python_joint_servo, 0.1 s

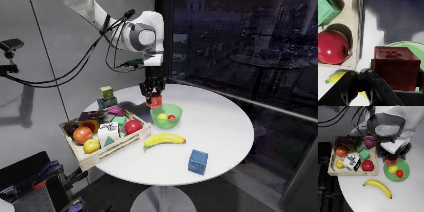R joints -4 20 6 -106 -2 125 93, 627 7 136, -3 0 -100, 100 2 -3, 49. Camera 194 -491 457, 60 64 -47, 73 -69 -1
arm.servo_j([-0.077, 0.357, 0.101, -1.857, -0.039, 2.186, 1.624])
arm.gripper.move(0.049)

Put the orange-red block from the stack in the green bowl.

arm.servo_j([-0.112, 0.414, 0.080, -1.799, -0.034, 2.204, 1.566])
arm.gripper.move(0.030)
